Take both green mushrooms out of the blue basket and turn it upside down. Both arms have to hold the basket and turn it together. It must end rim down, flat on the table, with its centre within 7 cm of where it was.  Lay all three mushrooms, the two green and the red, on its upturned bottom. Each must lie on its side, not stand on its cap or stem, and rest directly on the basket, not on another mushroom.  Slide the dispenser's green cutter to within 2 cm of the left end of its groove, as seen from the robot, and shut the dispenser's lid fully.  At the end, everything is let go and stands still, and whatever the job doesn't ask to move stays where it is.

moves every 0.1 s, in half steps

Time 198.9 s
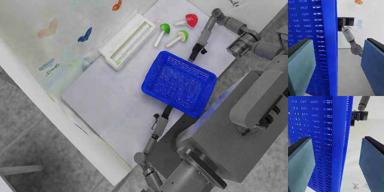C574 R564781383453524415493403476044e631744396 L533781317544500590504400499046e531757203

R507502498489504489500 L495500509498502489500
R504500500494502493500
hold
hold
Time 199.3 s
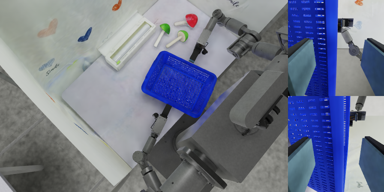C574 R565781382453522415489403481044e632745396 L532781318545499589500400499046e529758203

hold
hold
R499500497 L501500503
R498502495 L502500505
R495502490 L507500511
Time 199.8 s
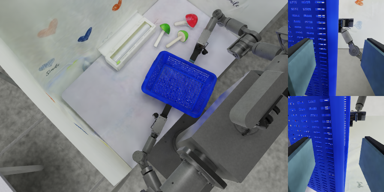C574 R565781382453522415489403480044e632745395 L532782319545499589500400499046e528758203

R492504486502498501500 L509502516497500501500e480504497
R489506483 L511500521e474504497
R488506481 L518502521
R492504482500500500495 L512502519500500500495
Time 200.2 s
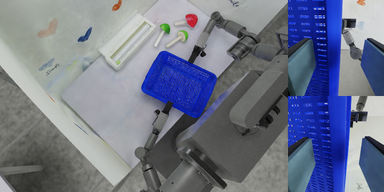C574 R563782379453523415490403480042e632746393 L535782323545501589501400501045e525758204

R494502487500500500495 L510500514500500500495
R496502492500500500494 L505500508500500500494e476504495
R499500497500500500494 L501500503500500500494e469504491
R501500498500500500494 L503504499500502500494
